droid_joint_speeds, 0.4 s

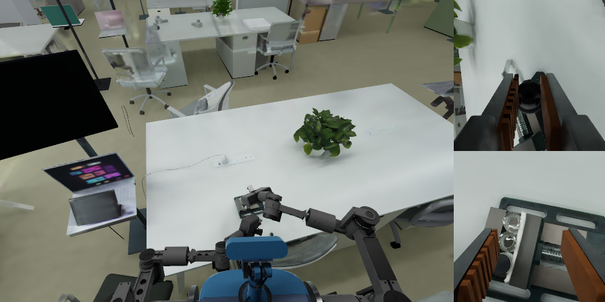R joints 21 86 -72 -116 -63 -131, 531 -53 124, 50 27 -82, 44 -90 -3, 34. L joints 4 88 -94 -16 51 18, 387 -98 104, 55 -65 -52, -51 24 -83, 12. Camera -41 78 1137, 67 -2 -75, -3 -100 0

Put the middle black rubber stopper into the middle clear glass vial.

[0.15, 0.02, 0.11, 0.38, -0.10, -0.09, 0.50, 0.09, -0.05, -0.10, 0.27, 0.02, 0.44, 0.88]
